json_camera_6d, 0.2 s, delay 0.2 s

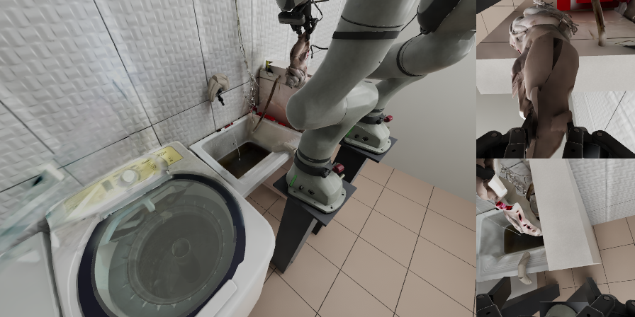R 553 -550 828, -41 57 71, 79 -17 59, 88. L 330 -607 900, 38 35 86, -71 -48 51, 39. Camera 700, -4 -71 -70
{"right": {"position": [0.553, -0.550, 0.828], "rotation": [-0.457, -0.804, 0.380, 0.790, -0.171, 0.589], "gripper": 0.088}, "left": {"position": [0.330, -0.607, 0.900], "rotation": [-0.588, 0.806, -0.070, -0.715, -0.477, 0.511], "gripper": 0.039}}

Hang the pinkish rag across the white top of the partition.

{"right": {"position": [0.553, -0.550, 0.828], "rotation": [-0.458, -0.804, 0.380, 0.789, -0.172, 0.589], "gripper": 0.088}, "left": {"position": [0.365, -0.625, 0.936], "rotation": [-0.597, 0.796, -0.096, -0.715, -0.475, 0.512], "gripper": 0.000}}
